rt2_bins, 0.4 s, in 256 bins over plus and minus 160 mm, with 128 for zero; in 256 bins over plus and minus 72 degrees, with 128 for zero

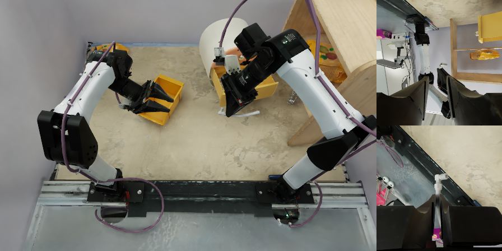R 189 -82 282, -5 50 -86, 55 -71 -44, 7. L 228 111 249, -17 -76 -63, 97 -25 4, 34. Camera -168 31 879, 46 1 -89, 1 -100 -1

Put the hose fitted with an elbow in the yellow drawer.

0 174 113 118 139 99 165 255 128 126 128 128 128 127 157
